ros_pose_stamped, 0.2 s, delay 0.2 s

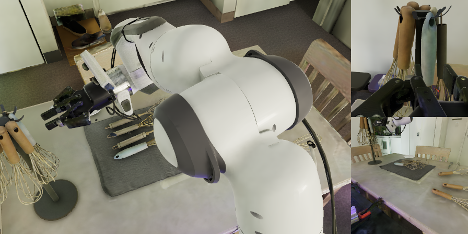R 547 318 347, -19 98 -12, 98 18 -2, 34. Camera -28 204 958, 59 -24 -77, -37 -93 0
pose: {position: {x: 0.5465, y: 0.3183, z: 0.3471}, orientation: {x: -0.483, y: -0.570, z: -0.418, w: 0.517}}
gripper: {position: 0.0335}

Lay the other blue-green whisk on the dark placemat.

pose: {position: {x: 0.5683, y: 0.3322, z: 0.3459}, orientation: {x: -0.421, y: -0.593, z: -0.396, w: 0.560}}
gripper: {position: 0.0338}
